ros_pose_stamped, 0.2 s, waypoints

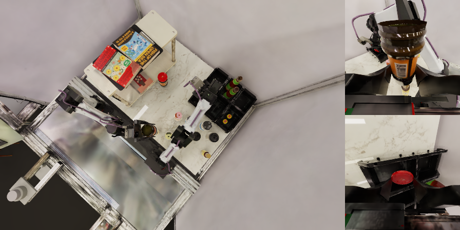R 548 -234 103, 37 35 -86, 93 -9 36, 66. L 132 -144 238, 64 -75 18, -76 -65 -2, 64. Camera 200 -243 1024, 9 9 -99, 64 -77 -1
right_pose: {position: {x: 0.5480, y: -0.2341, z: 0.1027}, orientation: {x: 0.689, y: 0.675, z: 0.264, w: 0.003}}
right_gripper: {position: 0.0655}
left_pose: {position: {x: 0.1321, y: -0.1441, z: 0.2383}, orientation: {x: 0.580, y: -0.275, z: 0.700, w: 0.314}}
left_gripper: {position: 0.0635}

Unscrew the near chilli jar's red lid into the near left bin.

right_pose: {position: {x: 0.5589, y: -0.2287, z: 0.0637}, orientation: {x: 0.685, y: 0.675, z: 0.274, w: -0.033}}
right_gripper: {position: 0.0501}
left_gripper: {position: 0.0463}
